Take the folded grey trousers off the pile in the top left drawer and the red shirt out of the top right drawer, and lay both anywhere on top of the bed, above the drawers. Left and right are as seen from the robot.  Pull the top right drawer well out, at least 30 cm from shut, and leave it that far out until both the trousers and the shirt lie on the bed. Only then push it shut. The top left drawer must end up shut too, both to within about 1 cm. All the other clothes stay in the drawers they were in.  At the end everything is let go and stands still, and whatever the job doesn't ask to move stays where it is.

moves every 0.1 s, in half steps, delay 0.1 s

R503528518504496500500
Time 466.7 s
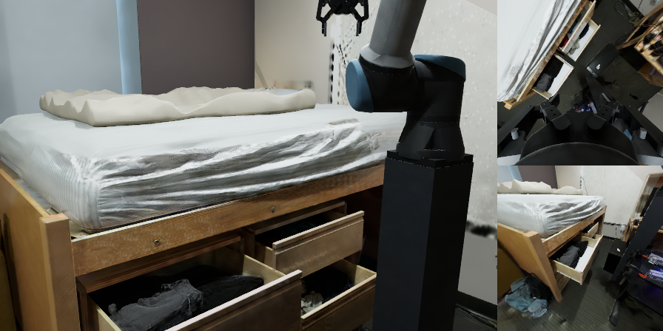C512 R568470563499600499598501480085

R505556534508490503500
R511598563514484503490
R514634583519478505490
R519660598522474506483
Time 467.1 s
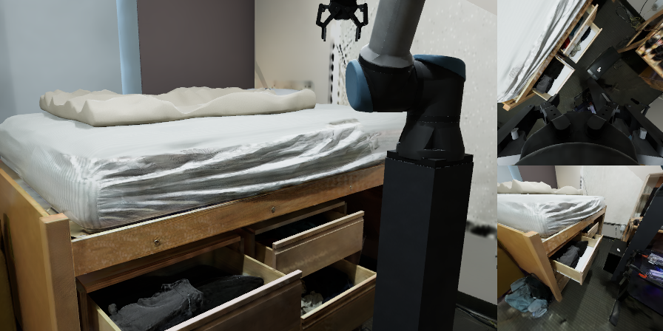C512 R568475567498600503599502483085

R520676606525472507483
R521684610526470506486
R521686610526470506487
R521688610527468508487
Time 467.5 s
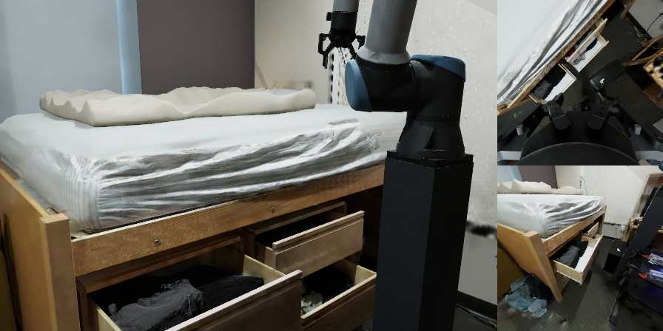C512 R570495580495599513600506495068

R523688609529468508487
R522688608529468508486
R522688608529468508487
R522688608529468508486
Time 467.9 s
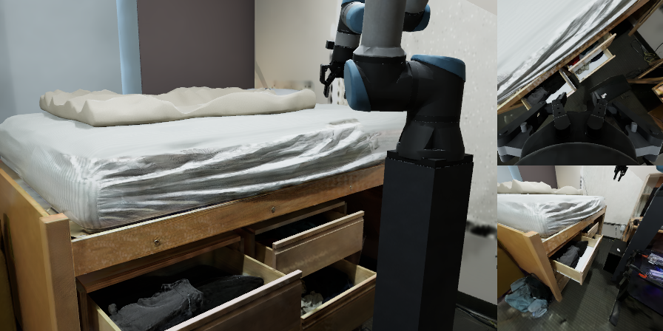C512 R573517594489597524599509509056

R520688606529468508487
R520688606529468508487
R520688606529468508487
R520688606529466508486
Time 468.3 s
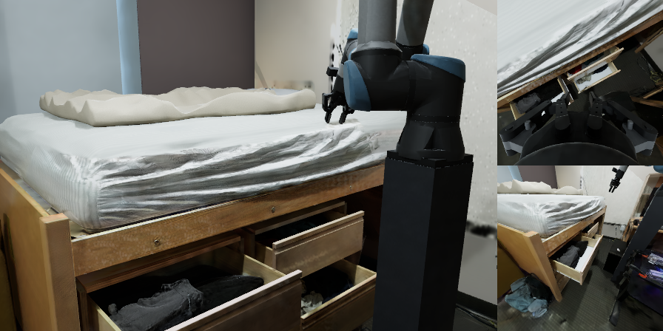C512 R575539609482592534597510524042

R520688606529466508488
R521688608529466508486
R521690608529468508487
R521690608529468508487
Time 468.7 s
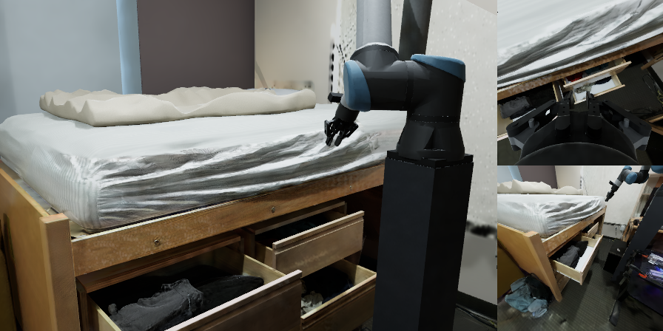C512 R578564624473586543591509540030

R521690608527468508487
R521690608526468506486
R519688609526468506487
R516690608526470506487
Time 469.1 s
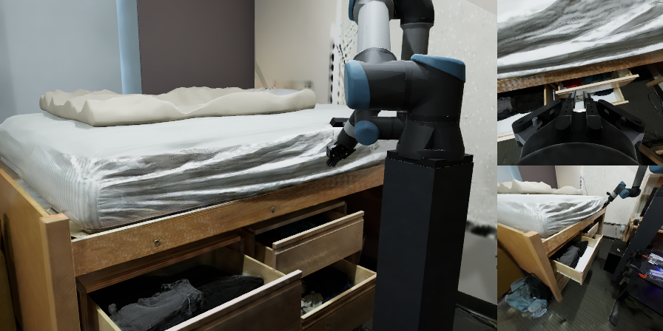C512 R580586638464580548585506553016

R513690607527472508488
R505692602525476509491
R496694597523478510491
R481698586522484511500
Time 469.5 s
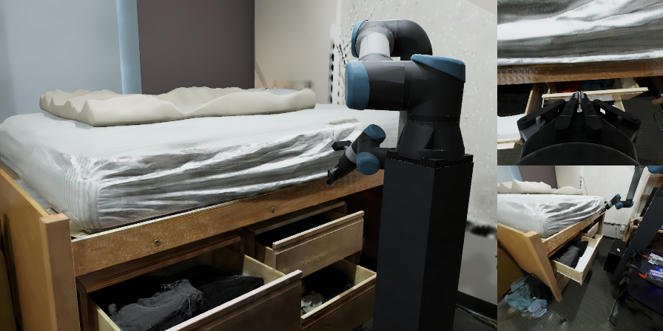C512 R582608652456573552578502563004

R467700578520488511500
R462684565515494511500
R457668554513496510500
R464622534507498508500
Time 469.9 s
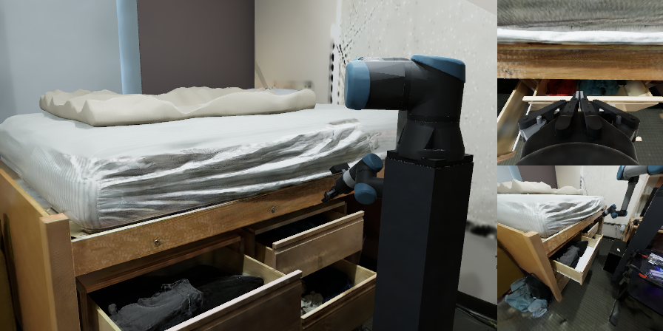C512 R579628661451567556575500566001

R473580520504498505499
R483546507
R489526500
R492514497
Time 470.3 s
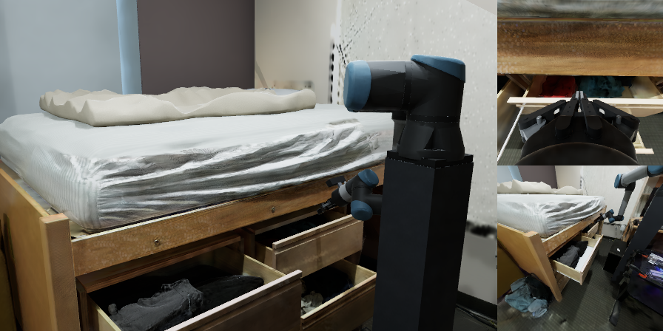C512 R576639665449564557575499566001

R493510494
R495506493
R498504494
R498502496
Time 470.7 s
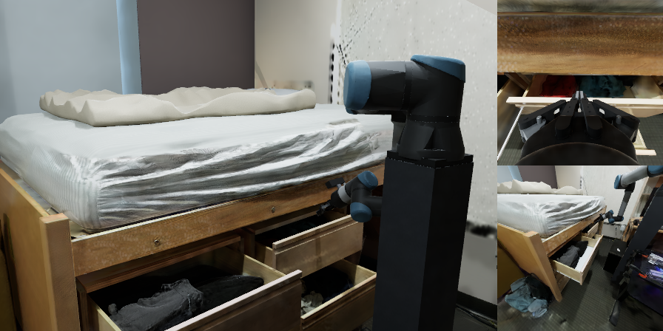C512 R575641665449564557575500567001

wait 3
R487520521
R472540542
R457560563
R447576576
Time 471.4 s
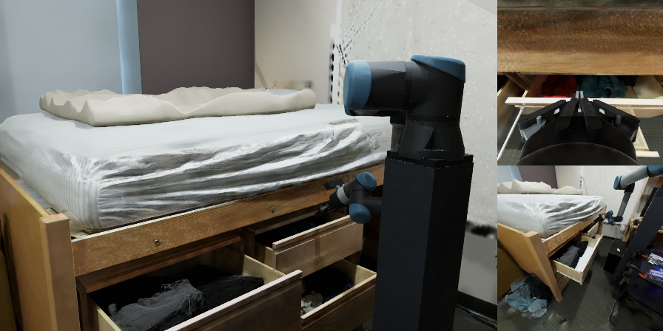C512 R573644667449565557574500567001

R445582577
R447584571
R455580559
R462578550
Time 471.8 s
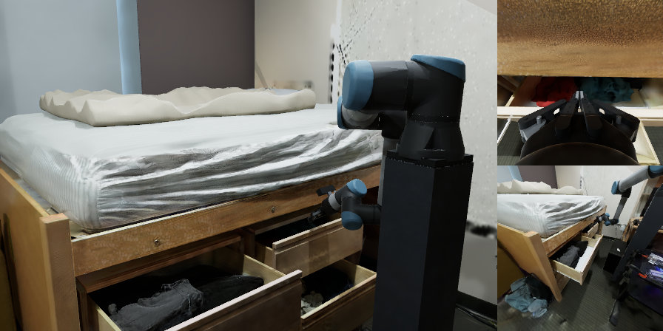C512 R567652674449565557574500567001

R478562531
R494548511
R508530494
R517516484
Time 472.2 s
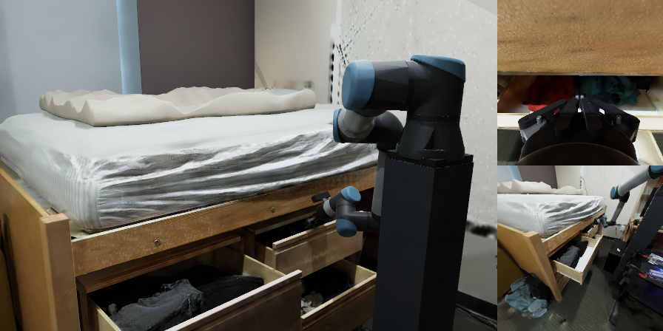C512 R564660678449565557574500567001

R529508471
R541504462498502496499
R556502442495502493499
R571498430492502490499
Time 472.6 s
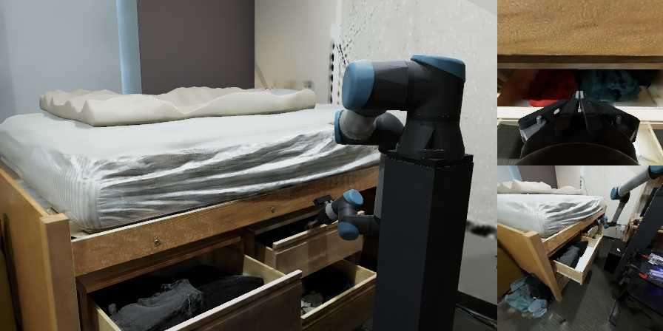C512 R566663675449565556574501567001

R589500412485502485499
R601502398478502479499
R610504388472502475499
R614504382466502471499
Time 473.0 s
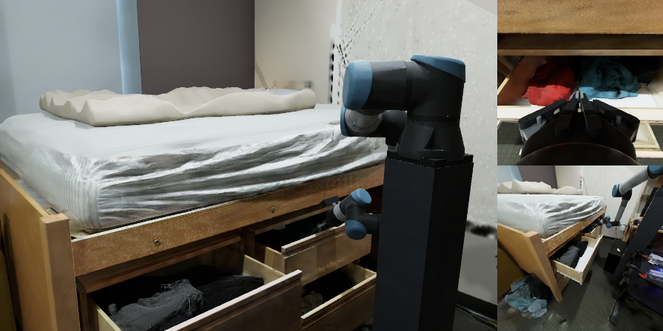C512 R575663665453571553575500566001

R613504385468502470499
R610504388469500472499
R601500398476500478499
R592498408482500483499
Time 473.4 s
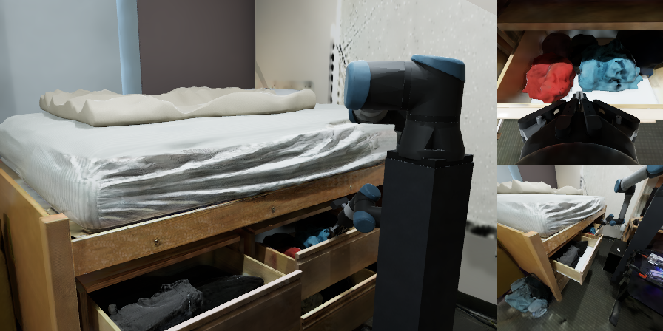C512 R587664650462582543575501566001

R582496421488500487499
R574496433492500490499
R564494446494500492499
R557494455495500493499
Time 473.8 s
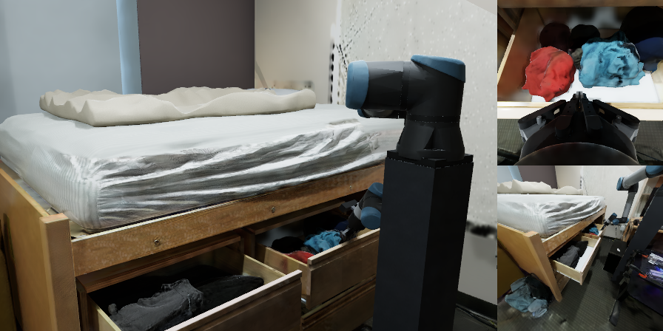C512 R597665639466587537575501566001

R548494465498500494499
R541492474
R531492485
R524492495
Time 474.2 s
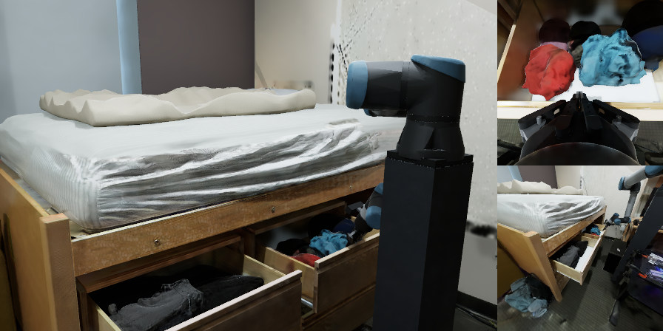C512 R602665633468588535575501567001

R518492501
R514492507
R512492508
R510492509
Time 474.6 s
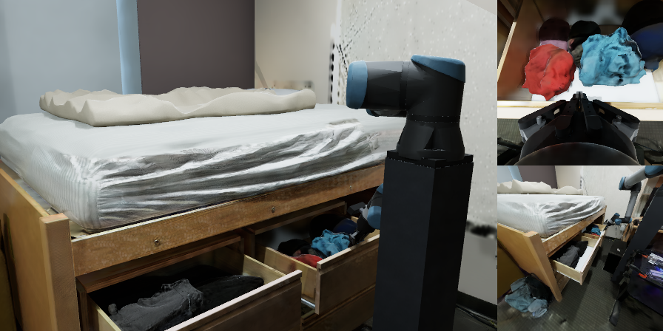C512 R603665632468588535575501566001

R507494508
R505496507
R502498504
hold
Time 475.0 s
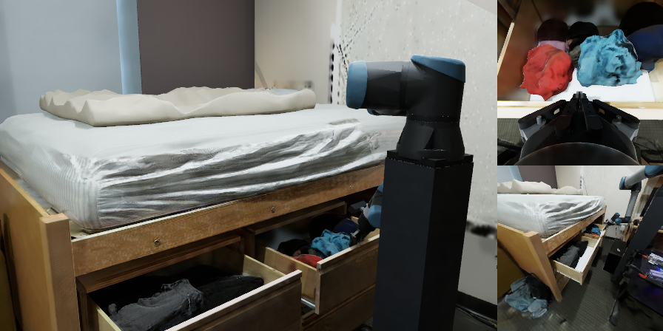C512 R605664633469588536575500566001

hold
hold
hold
hold
hold
hold
R497502499
R497502499
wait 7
R480482504492510497499
R461464510485518495499
R440456507475538493514
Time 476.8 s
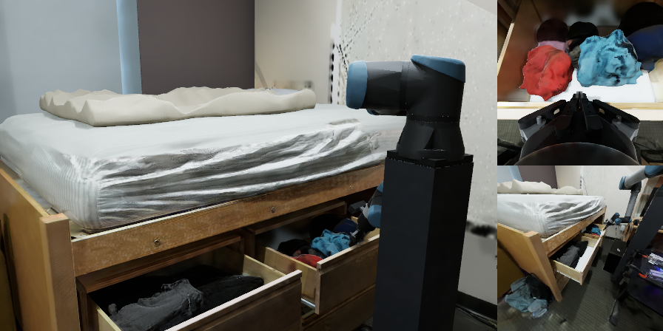C512 R604664633469588535575500566001

R424452505471554492500
R419460498468568491510
R416468491467578492510
R419476486468582491504
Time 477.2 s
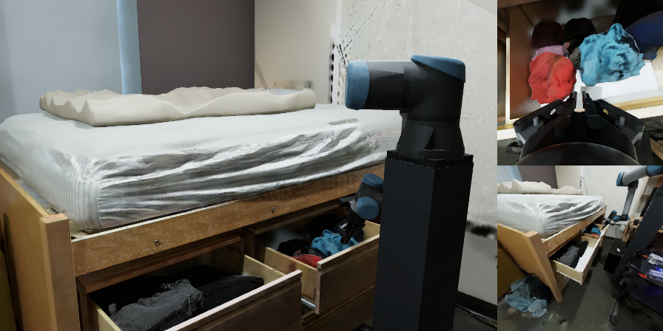C512 R595659633478593529587505549014

R420482483468586491500
R421484482468586491510
R421486482468588491510
R421486482470586491509
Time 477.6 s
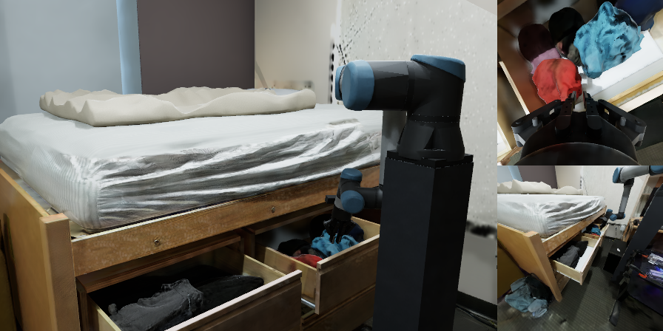C512 R584658630491598519599507511018

R421486482470586491509
R430486488475574491508
R440486490479564491508
R457486496487544495500
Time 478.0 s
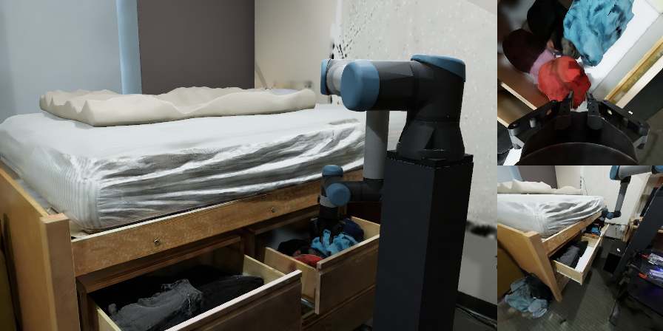C512 R575658627499600508597502477026

R475488502492528497500
R487488505497516497500
R495490509499508498500
R497490510
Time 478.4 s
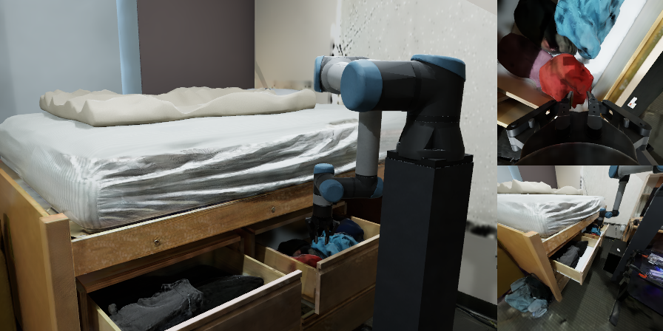C512 R572657626502600504594500466029

R500490511
R500492511
R501494508
R500496504
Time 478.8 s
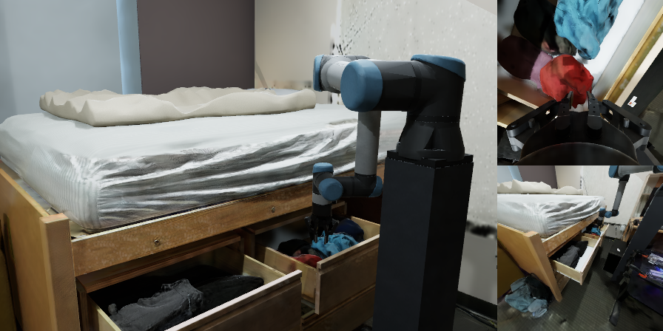C512 R572656627502600504593500464029

hold
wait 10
R492532497500504500500
R482562494500510500500
R475596493500514500500
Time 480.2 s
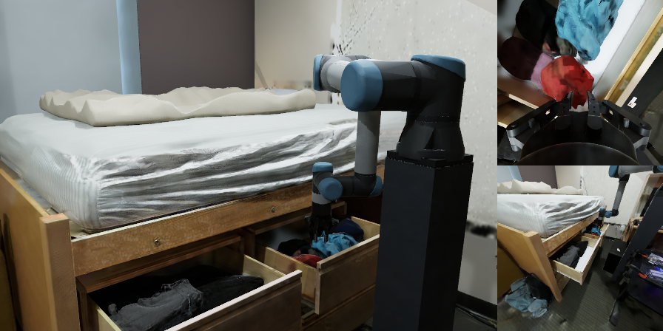C512 R571657627502600505593500464029

R469618493500518500500
R474620494500516500500
R481614495500514500500
R488598496500508500500
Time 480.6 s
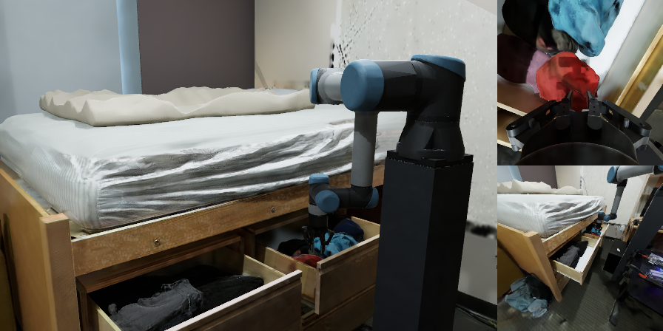C512 R568669627502600505591500459029

R495584498
R497560499498502501471
R499540498498502501471
R501524497498502501471
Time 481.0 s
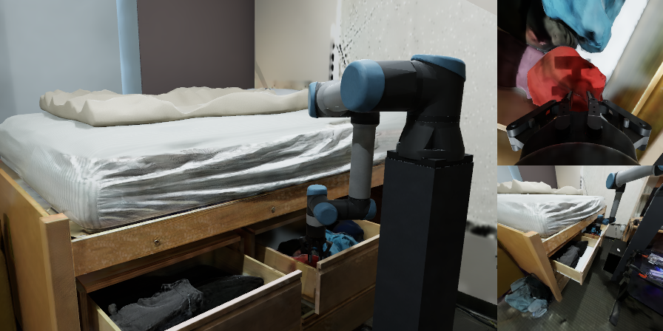C512 R567679627502600505590500456029

R501514497
R501508497500500500485
R501506497500500500490
R501504497499500498490
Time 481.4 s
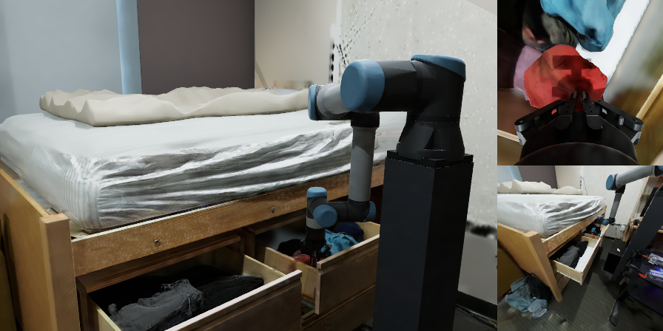C512 R567680627502600505590500456010

R501504497499500498491
R501502497
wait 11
R501476497
R501454497
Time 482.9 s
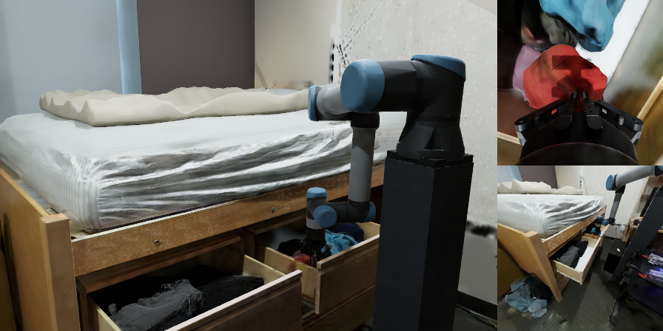C512 R567681627503600505590500456010

R501418497
R501390502
R500356504
R500334506
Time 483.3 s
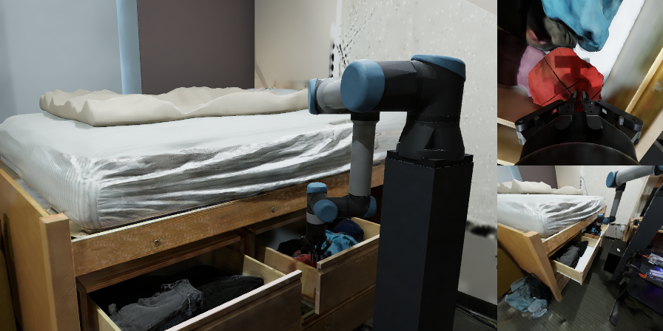C512 R567672625503600504590499456010

R499314509
R499302509
R499312509
R499324507
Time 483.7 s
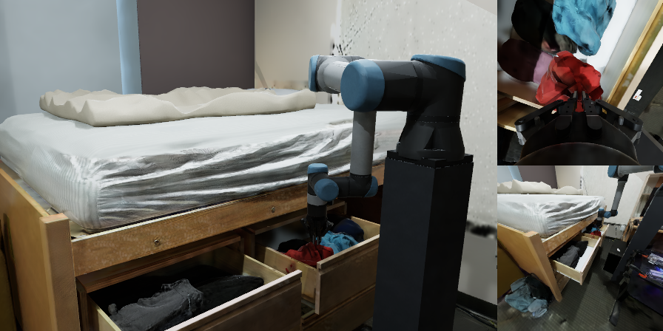C512 R567651626503600504590499456010

R500370506
R500410504
R500444504
R500468506
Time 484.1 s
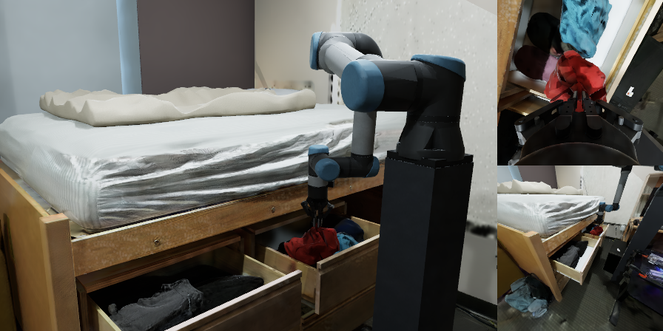C512 R567638626503600504590499456010

R499478507
R499484507
R499488507
R500492504
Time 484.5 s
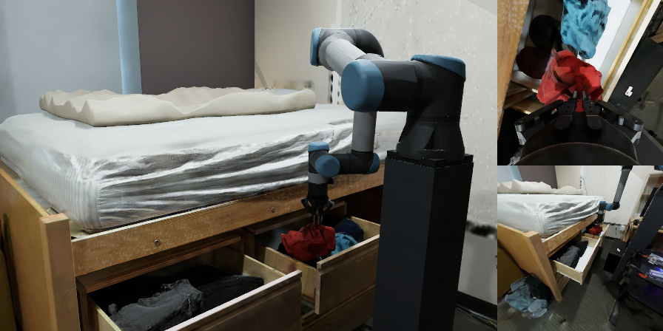C512 R567636626503600504590499456010

R499496503
hold
hold
hold
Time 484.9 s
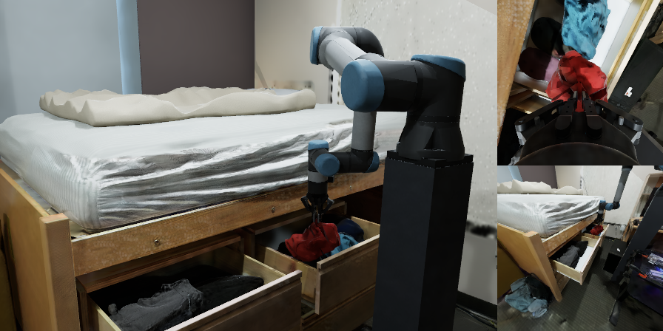C512 R567635626503600505590499456010

hold
hold
hold
hold
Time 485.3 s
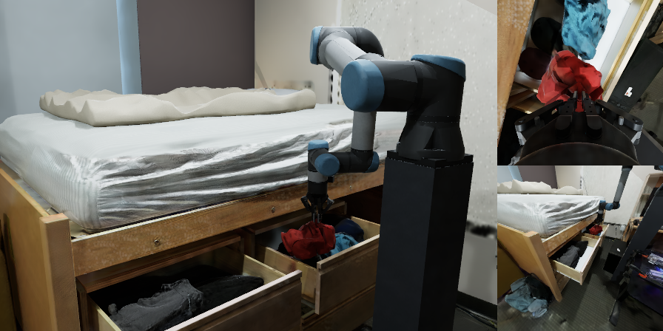C512 R567635626503600505590499456010

hold
hold
hold
hold
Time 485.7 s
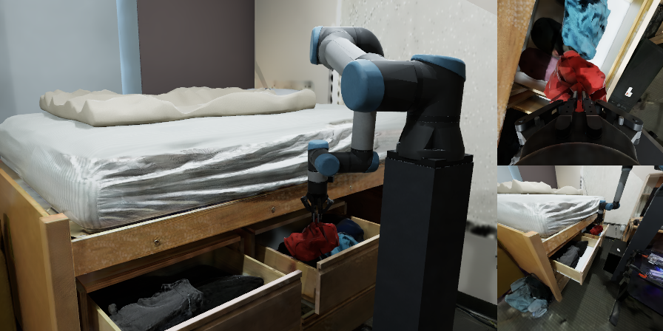C512 R567635627503600505590499456010

hold
hold
hold
hold
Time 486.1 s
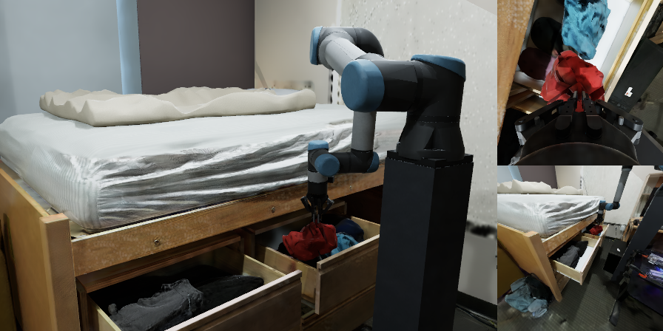C512 R567635626503600505590499456010

R500464500501498502491
R501428502501496502491
R501376502502492504491
R502332504503490503491
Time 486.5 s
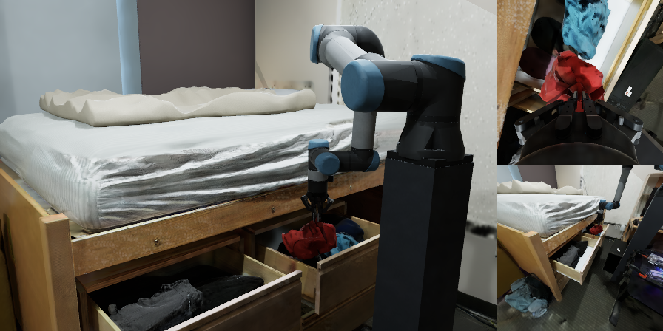C512 R567632626502600505590500457010

R502302504504488505491
R502286504504486505491
R501278502504486505491
R503274501504486505491
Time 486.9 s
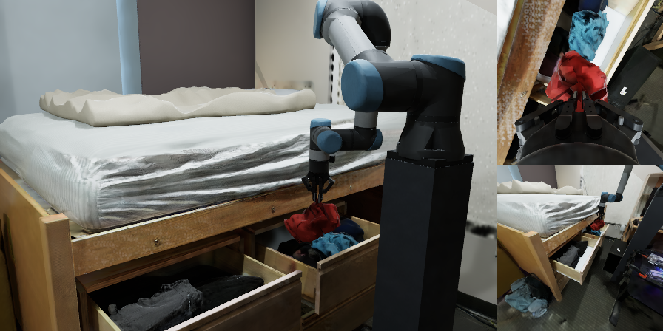C512 R567608626500600506592502462010

R502272499504486505491
R502270499504486505491
R502270499503486503491
R502270499503486503491
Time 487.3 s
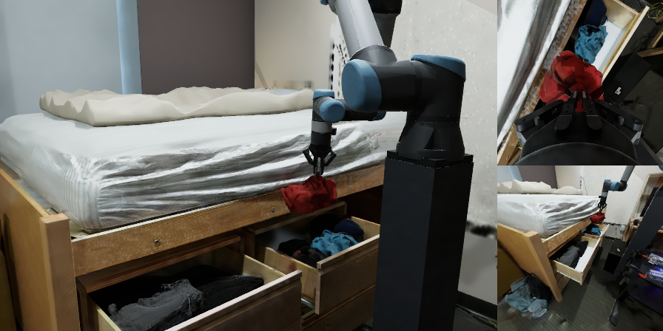C512 R566585627498600507594504467010

R502272499503486503491
R503272497504486505491
R503272497504486505491
R503272497504486505491
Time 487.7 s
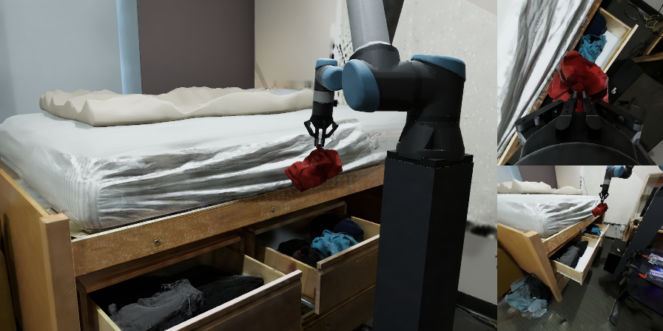C512 R566558627496600508596506472010

R498272501504486505491
R493270505504486505491
R477276522506486504491
R461282537506486504491
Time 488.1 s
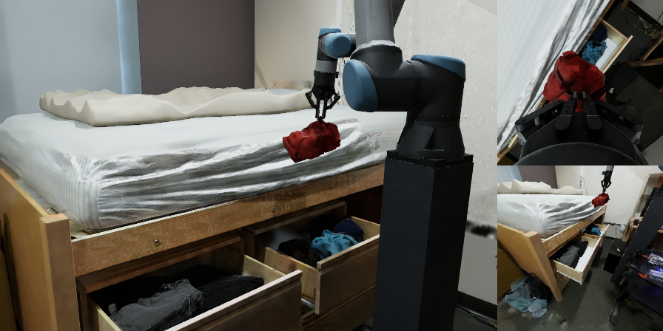C512 R566528627493599509597508479010

R433304564509488505491
R408326587509488505491
R383366610509492505491
R365398629510494504491
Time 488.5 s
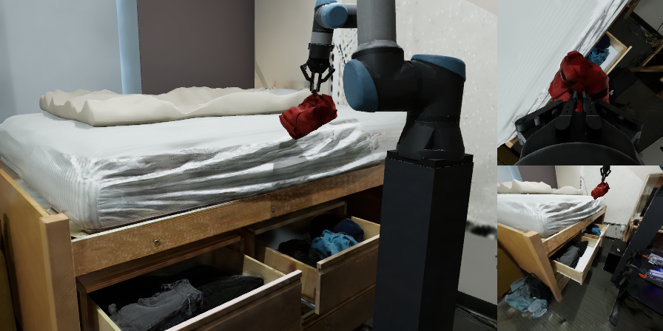C512 R559509634491599511598511483010

R351434639508496503491
R346460645508498503491
R341478649508498503491
R339488650508500503491
